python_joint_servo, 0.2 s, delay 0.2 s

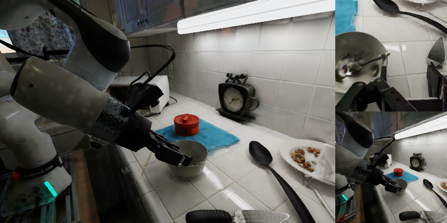R joints -22 -13 -31 -147 78 157 61, 354 -410 138, 72 -19 -67, -14 -98 13, 61. Camera 168 -686 395, 46 80 -38, 85 -53 -8
arm.servo_j([-0.391, -0.234, -0.537, -2.568, 1.365, 2.746, 1.066])
arm.gripper.move(0.061)

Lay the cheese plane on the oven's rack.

arm.servo_j([-0.405, -0.132, -0.571, -2.505, 1.471, 2.815, 0.992])
arm.gripper.move(0.062)
